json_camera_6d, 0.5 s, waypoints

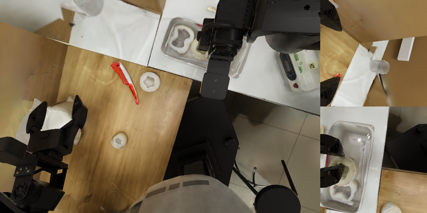R 142 -161 545, 12 -11 99, -98 -17 11, 18. L -270 -28 539, -8 -85 52, 98 -18 -13, 92. Camera 700, -12 11 -99
{"right": {"position": [0.142, -0.161, 0.545], "rotation": [-0.156, 0.980, 0.126, -0.980, -0.169, 0.106], "gripper": 0.018}, "left": {"position": [-0.270, -0.028, 0.539], "rotation": [-0.206, -0.501, -0.841, 0.975, -0.177, -0.133], "gripper": 0.092}}

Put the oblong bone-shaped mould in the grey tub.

{"right": {"position": [0.146, -0.162, 0.548], "rotation": [-0.168, 0.978, 0.126, -0.978, -0.181, 0.100], "gripper": 0.000}, "left": {"position": [-0.270, -0.028, 0.539], "rotation": [-0.206, -0.501, -0.841, 0.975, -0.177, -0.133], "gripper": 0.092}}
